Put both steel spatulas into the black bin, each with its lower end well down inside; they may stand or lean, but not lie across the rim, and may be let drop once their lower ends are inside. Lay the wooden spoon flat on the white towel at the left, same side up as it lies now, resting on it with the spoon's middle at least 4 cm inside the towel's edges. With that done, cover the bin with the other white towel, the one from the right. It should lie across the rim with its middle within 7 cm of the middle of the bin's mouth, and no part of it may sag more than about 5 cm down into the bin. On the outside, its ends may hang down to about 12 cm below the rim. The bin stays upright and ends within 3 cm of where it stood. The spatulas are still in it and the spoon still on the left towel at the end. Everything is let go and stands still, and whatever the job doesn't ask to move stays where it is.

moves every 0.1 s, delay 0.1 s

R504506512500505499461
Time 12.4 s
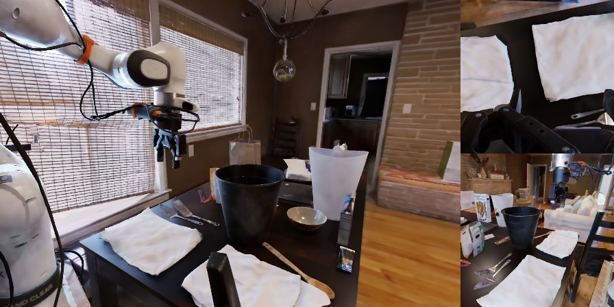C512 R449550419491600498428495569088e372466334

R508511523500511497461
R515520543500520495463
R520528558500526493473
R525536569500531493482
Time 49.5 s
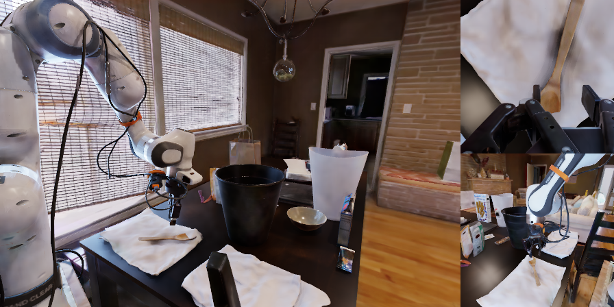C512 R445610443483598499463495593049e405466373

R558479435501475493500
R557485437502474493500
R552493443502474493500
R548500449503475493500
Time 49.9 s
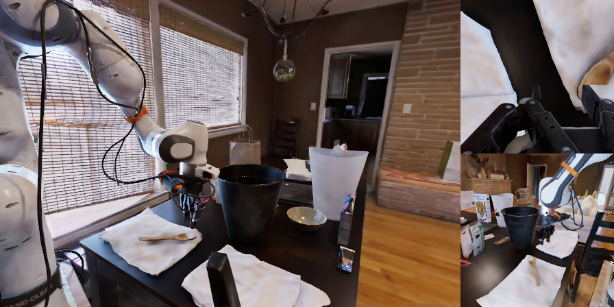C512 R465603426491600498440497580049e402464365

R535508462503480494500
R523513473502484495500
R510512485501490497500
R502509492500495499500
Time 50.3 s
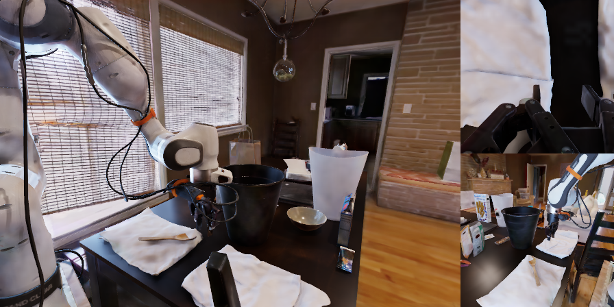C512 R478604415498600500425499567049e404464363

R499505496
R499502496
R499501496
R499501496
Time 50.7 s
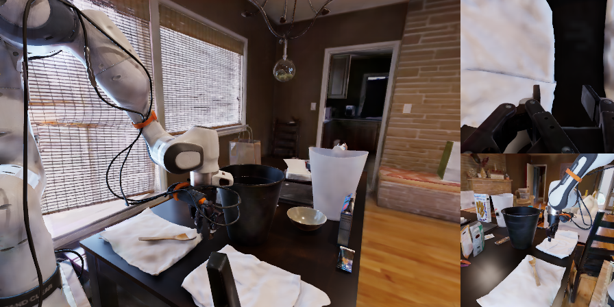C512 R478606414498600499423499564049e405464363

R499501496
R499501497
R499500498
hold
hold
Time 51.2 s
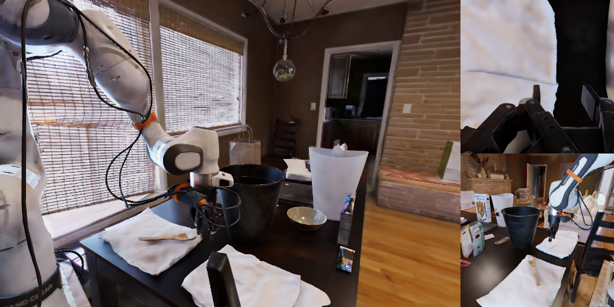C512 R478607413498600499423499564049e405464363

hold
hold
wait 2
R500512500
R501525501
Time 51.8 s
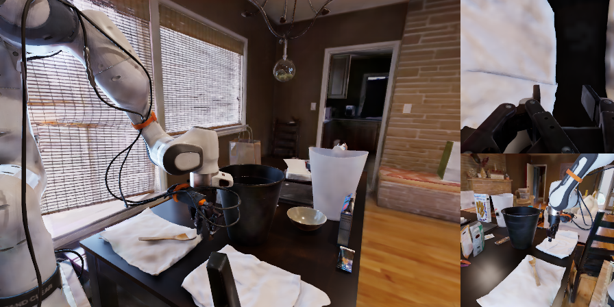C512 R478607414498600500423499564049e406465364

R501545501
R502561501500501500500
R503564502
R504560502
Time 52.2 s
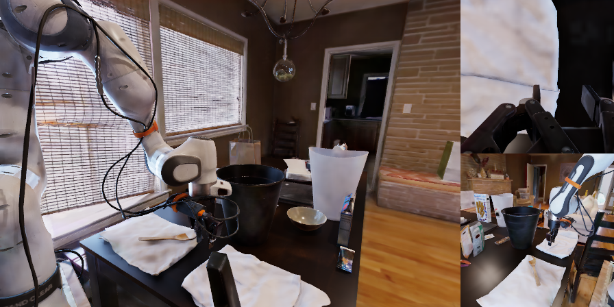C512 R478616413500600501422499563049e411467367

R505547502
R507534502
R509523503
R509517504
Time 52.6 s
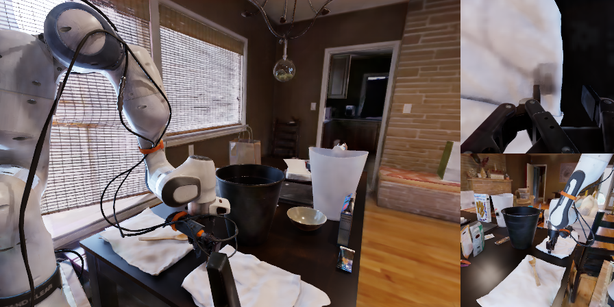C512 R476629413499600501422499563049e422472373

R508512503
R508509503
R507507503
R507506503
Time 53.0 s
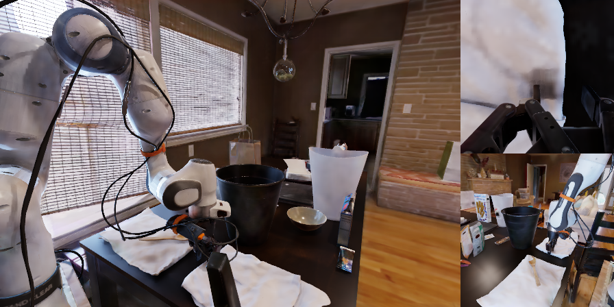C512 R477631413499600501422499563049e424473374

R507506503
R507507502
R506506502
R504506502
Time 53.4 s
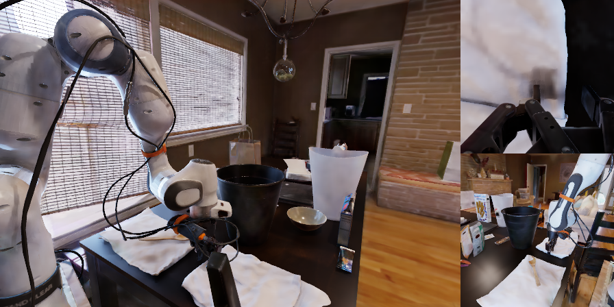C512 R478631413499600501423499564049e424474374

R501504501
R500503501
R499502500
hold
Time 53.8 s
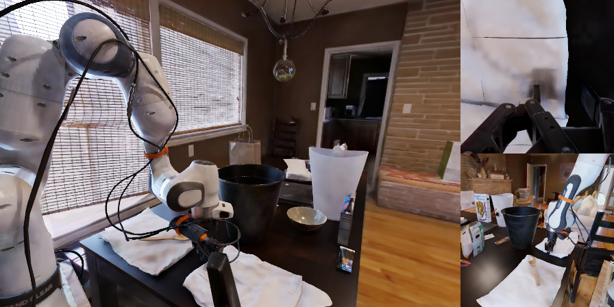C512 R479632414499600500424499565049e425475376

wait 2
R498500499
R498500499
R498500499
R498500499
R498500499
R498500499
R498500499500499500460
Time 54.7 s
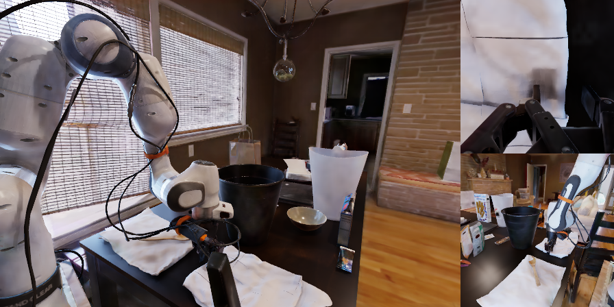C512 R479633414499600500424499565049e426475376

R498500499500499500460
R497500499500499500460
R496500499500499501464
R495501499500500501473
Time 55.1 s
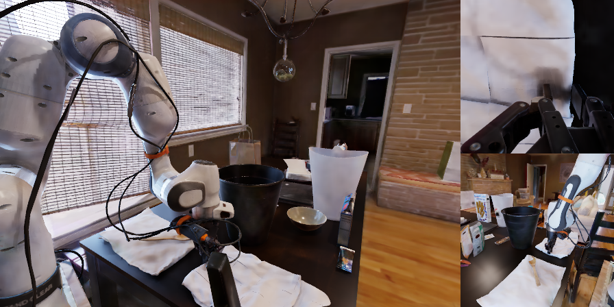C512 R479632415500600500423500564019e426475376

R497501496500500501482
R498488488500501501491
R498475483500501501491
R499450473500501501491
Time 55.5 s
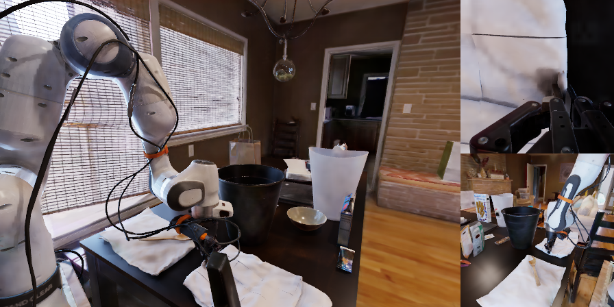C512 R479632414499600500423499564009e423473374

R500427467
R504406467502502499491
R505393468503503498491
R508389472503505497491
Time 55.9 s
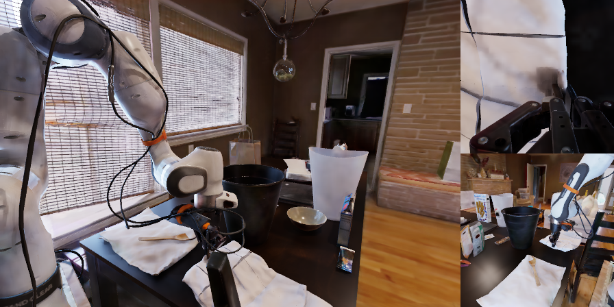C512 R483614405498600499425499567009e412467365

R510391475504507497491
R514394480505509496491
R520397485505510496491
R526399491505511496491
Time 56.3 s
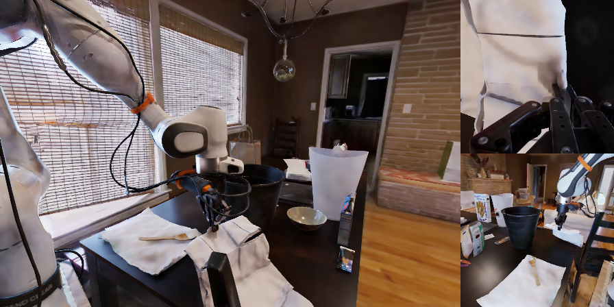C512 R488584398502600500431501573009e393462354

R531401495505513497491
R537404501505513497491
R542406506505513496491
R547410512505513496491
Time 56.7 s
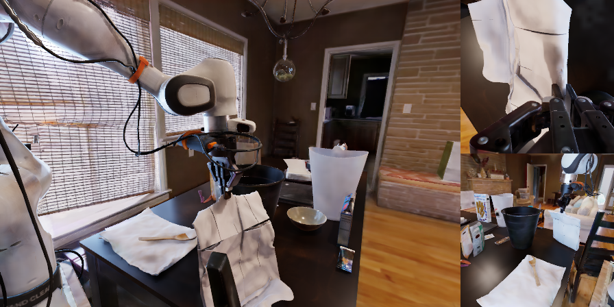C512 R497561395506600503440501580009e385462350

R551412517505513496491
R556416522506513496491
R560419526506512496491
R557423539506511496491
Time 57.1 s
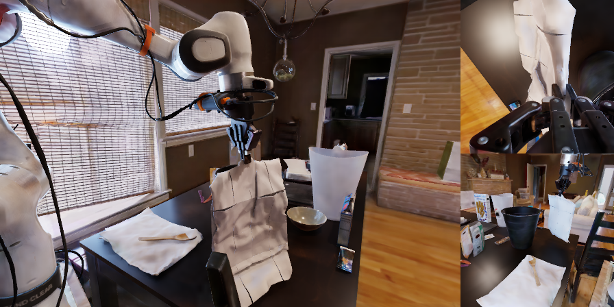C512 R511536398513599505451502587009e389462351

R553425550505510496491
R537434569505508496491
R524442585505506496491
R507454595504503496491
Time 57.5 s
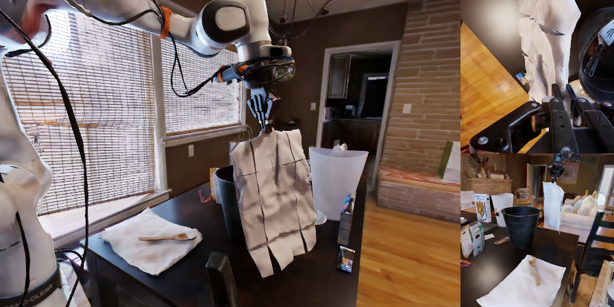C512 R524518411520598508460500592009e400463357

R497462597503502496491
R490471596502501496491
R486476595502500496491
R484486593502500497491
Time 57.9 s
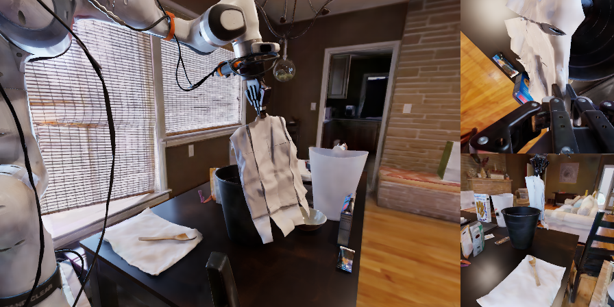C512 R522510443524596511462499593009e408466366

R482494592502500497491
R480508589
R479518587
R479529583
